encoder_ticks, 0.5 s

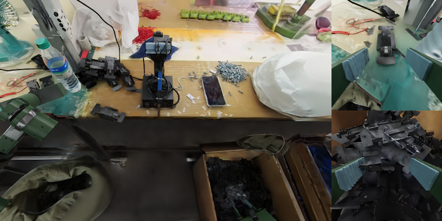R joints 62 -61 -94 -75 106 15 -88, 234 -487 285, 68 18 -71, 27 -96 1, 80. L joints -133 -75 136 -107 7 109 -64, 653 373 779, 68 34 -65, 45 -89 1, 70. Camera 262 -39 1267, 52 -6 -85, -6 -100 4
2752,1358,981,1191,3249,2217,1052,80,539,1190,3598,825,2124,3284,1325,70

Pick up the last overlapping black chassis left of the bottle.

2752,1358,981,1191,3249,2217,1052,80,551,1195,3607,830,2138,3266,1320,70
